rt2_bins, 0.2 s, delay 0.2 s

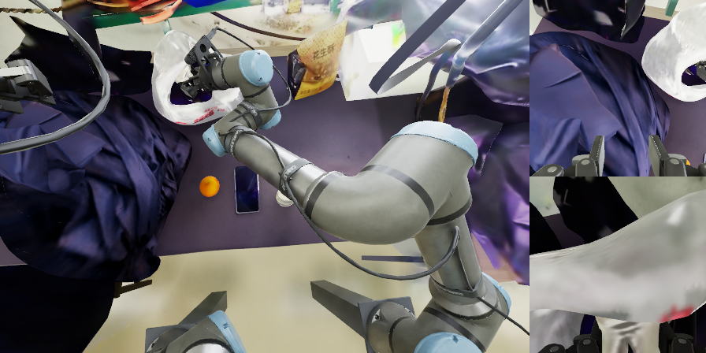R 790 237 153, 45 70 -55, 84 -54 0, 47. L 508 395 434, 41 11 -91, 26 -97 0, 43. Camera 255 68 745, 31 -7 -95, -10 -99 4

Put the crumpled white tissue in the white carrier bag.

0 132 134 123 128 128 128 233 128 128 128 128 128 128 133
